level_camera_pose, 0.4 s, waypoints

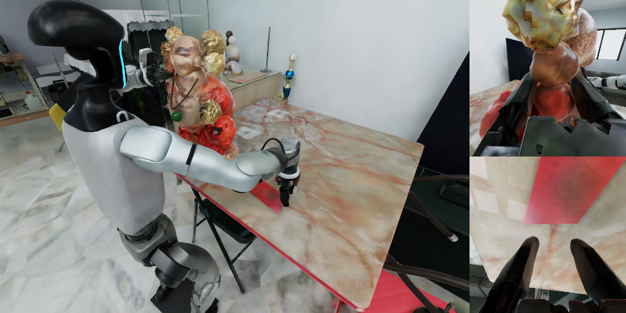R 166 487 471, 11 99 -6, 46 0 89, 44. L -196 180 739, 91 -25 -33, -34 -1 -94, 43. Camera 854, 0 58 82, 100 0 0
R542622368511599494546500589044 L451545435591475467466499406043

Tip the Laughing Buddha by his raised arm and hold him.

R542629368511599492545502589045 L450544436591474469468499405025
